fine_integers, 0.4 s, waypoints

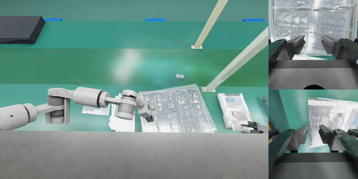R 260 -680 70, 35 0 -94, 94 -3 35, 31. L 337 -89 129, 7 -33 -94, -98 -18 0, 46. Base. Camera 107 2 901, 45 1 -89, 1 -100 -1
25972,-68046,6983,20632,19964,3626,3099,33658,-8909,12906,22263,-18531,3945,4584,0,0,0

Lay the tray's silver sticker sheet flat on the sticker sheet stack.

25989,-68061,6884,20540,20063,3666,0,33662,-8896,12916,22266,-18532,3939,4579,-1,0,1
